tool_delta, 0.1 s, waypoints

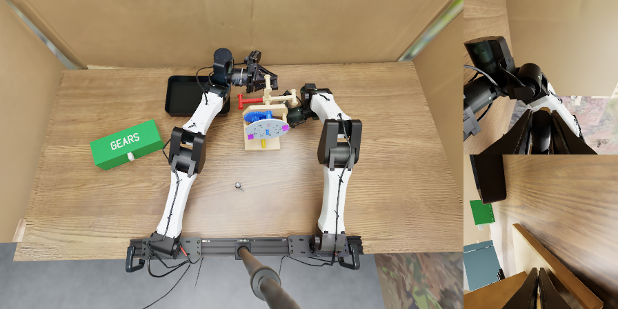R 139 870 440, -86 50 -5, 50 86 4, 0. L 133 682 508, 100 0 -9, 0 -100 1, 17. Camera 893, -1 94 33, 100 1 0

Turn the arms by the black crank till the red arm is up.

R488525513492495504501 L500518496500499500495
